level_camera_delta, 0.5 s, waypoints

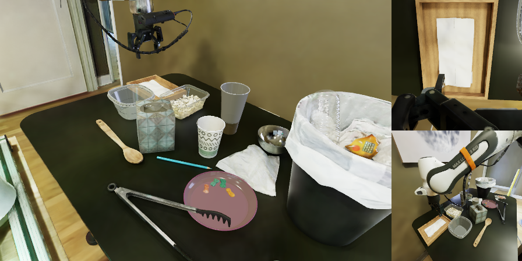R -182 324 1007, 6 100 6, -72 9 -69, 89. Camera 504, 3 57 82, 100 -5 0

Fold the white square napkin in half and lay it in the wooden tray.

R498502495501500500500
